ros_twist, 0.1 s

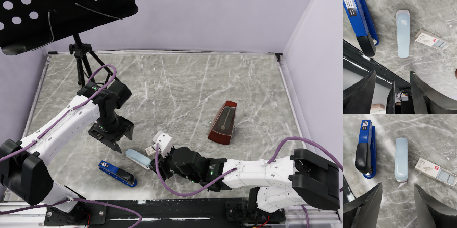R 149 37 116, 49 76 -42, 84 -54 0, 49. L 197 145 154, 1 -1 -100, 83 -56 1, 52. Camera -183 8 952, 53 -3 -85, -2 -100 2

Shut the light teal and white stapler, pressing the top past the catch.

finished: true
